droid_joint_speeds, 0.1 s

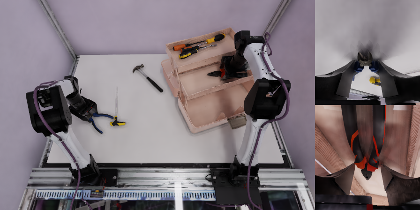R joints -3 126 120 -70 5 84, 485 -308 144, 26 -9 -96, -97 -5 -25, 64. L joints 19 112 70 -48 2 -42, 306 382 13, 0 -1 -100, 86 -50 0, 55. Camera -126 11 858, 51 2 -86, 1 -100 -2

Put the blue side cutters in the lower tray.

[0.00, -0.24, -0.10, 0.03, -0.08, -0.01, 0.31, -0.02, -0.04, 0.01, -0.02, -0.03, 0.02, 0.85]
